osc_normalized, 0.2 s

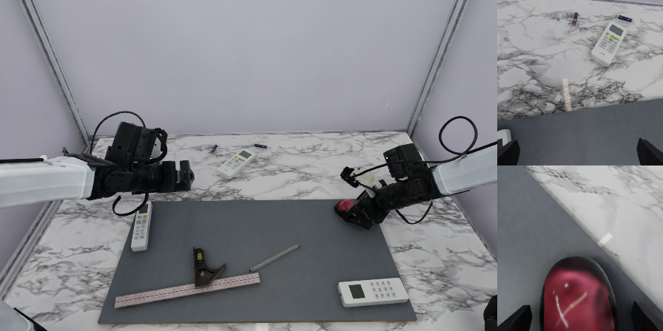R 356 -251 31, 42 45 -78, 73 -68 0, 81. L 375 207 143, 69 -28 -67, -18 -96 22, 94. Camera -186 36 656, 76 -2 -65, -3 -100 -1

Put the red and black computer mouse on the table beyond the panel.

[0.003, 0.005, 0.068, 0.001, 0.012, 0.000, 0.19, 0.000, 0.000, 0.000, 0.000, 0.000, 0.000, -1.00]
